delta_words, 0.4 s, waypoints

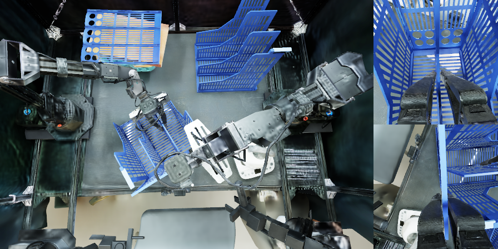R 28 561 35, -30 95 -11, -51 -6 86, 2. L -81 730 151, 43 61 -66, -84 1 -54, 3. Camera 862, 1 98 22, 100 -1 0

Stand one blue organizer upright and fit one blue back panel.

R right 3 down 25 away 3 tipaway 0 close 2 L down 3 tipaway 0 close 3
